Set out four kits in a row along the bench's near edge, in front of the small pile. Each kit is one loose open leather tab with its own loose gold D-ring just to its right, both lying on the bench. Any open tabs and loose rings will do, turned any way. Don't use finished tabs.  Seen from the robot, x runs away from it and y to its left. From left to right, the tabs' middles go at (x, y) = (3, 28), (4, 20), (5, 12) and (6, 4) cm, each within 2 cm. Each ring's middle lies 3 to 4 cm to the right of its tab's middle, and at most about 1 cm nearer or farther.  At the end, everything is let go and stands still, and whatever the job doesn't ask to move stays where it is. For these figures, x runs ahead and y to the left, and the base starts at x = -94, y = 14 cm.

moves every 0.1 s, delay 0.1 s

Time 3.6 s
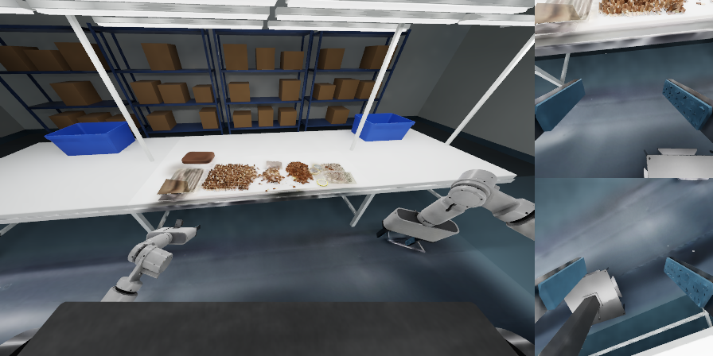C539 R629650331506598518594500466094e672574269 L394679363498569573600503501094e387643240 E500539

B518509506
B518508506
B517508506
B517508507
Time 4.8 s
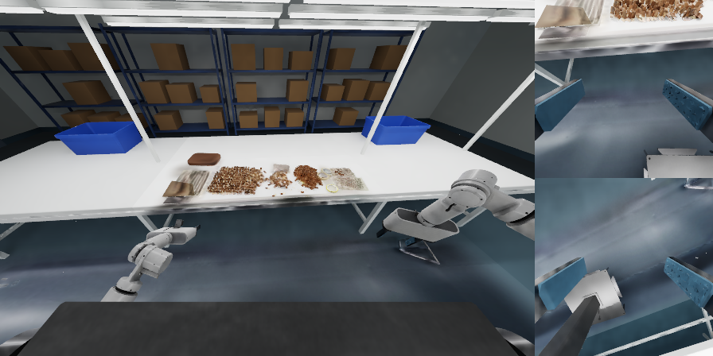C539 R628651332506598518594500465094e671575269 L394680366498569573600503500094e386645243 E500539

B518508506
B517508506
B517508506
B517508506
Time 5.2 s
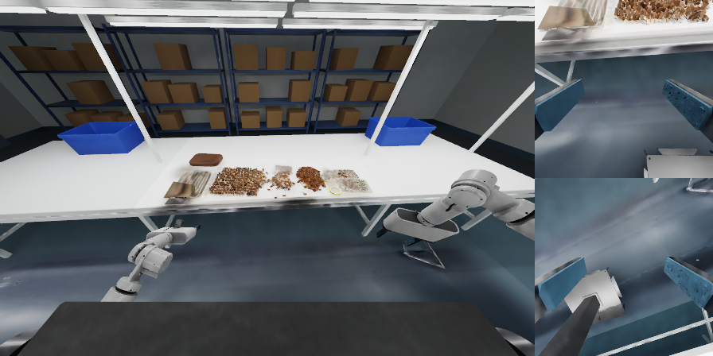C539 R630649332506598518594500465094e673573269 L395678365498569573600503500094e388643242 E500539

B518508506
B518508506
B518508506
B518509506
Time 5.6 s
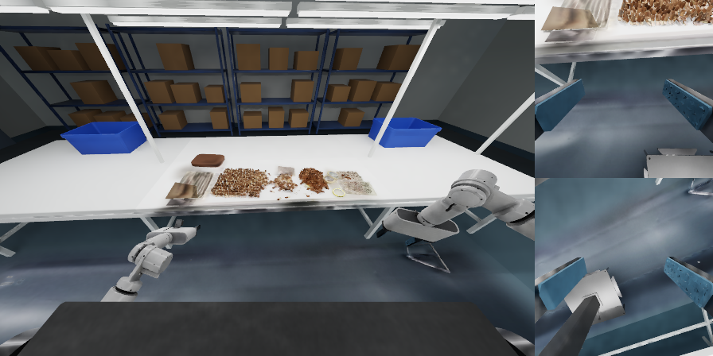C539 R631648330506598518594500465094e673572267 L396677365498569573600503500094e388642242 E500539

B518509506
B518508506
B518508506
B518508506
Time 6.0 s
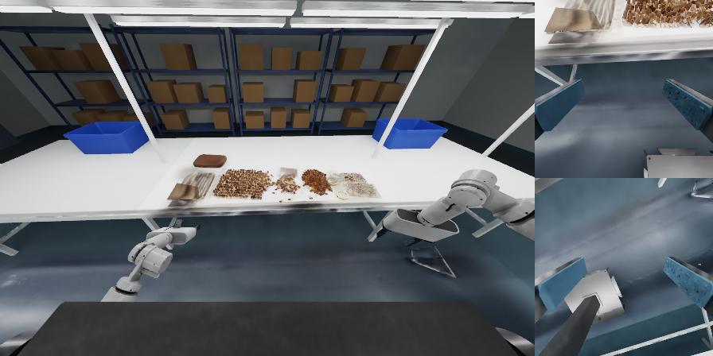C539 R628648333506598518594500466094e671572271 L393677366498569573600503500094e386641243 E500539

B518508507
B518508507
B518508506
B517508506
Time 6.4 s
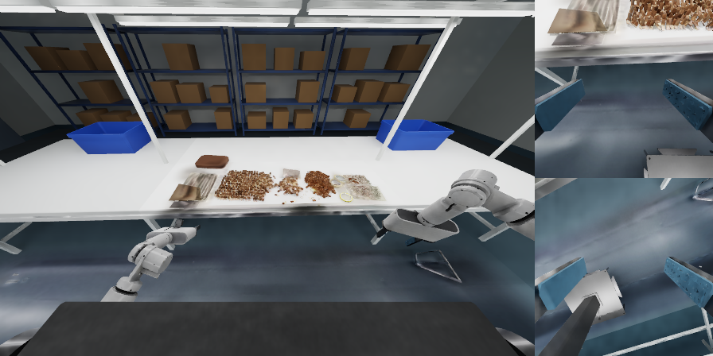C539 R631651331506598518593500464094e672575267 L396680367499569573600503499094e387644244 E500539

B517508506
B517508506
B518508506
B518508506
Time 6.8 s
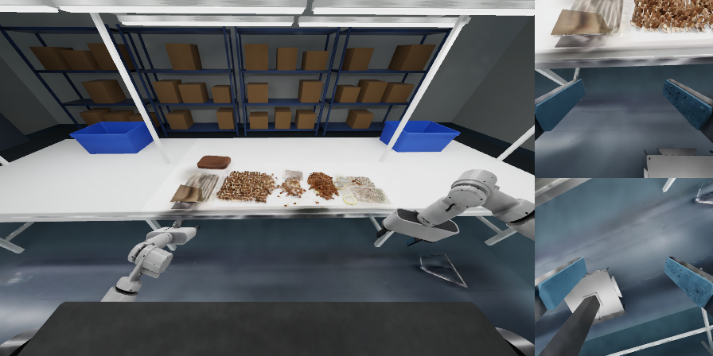C539 R630649333506598518594500466094e673572271 L395677366498569573600503501094e388642242 E500539

B518508506
B518508506
B518508506
B518508506
